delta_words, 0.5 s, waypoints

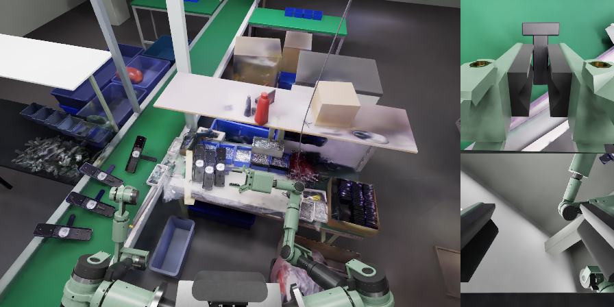R 23 946 630, -99 -16 6, -16 70 -70, 58. L -512 1153 648, -16 87 47, 73 -22 65, 9. Camera 1244, 1 77 63, 100 -2 0

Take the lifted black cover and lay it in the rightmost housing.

R right 0 tipaway 0 open 2 L left 212 up 15 near 169 tipnear 9 ccw 45 tipleft 12 close 9
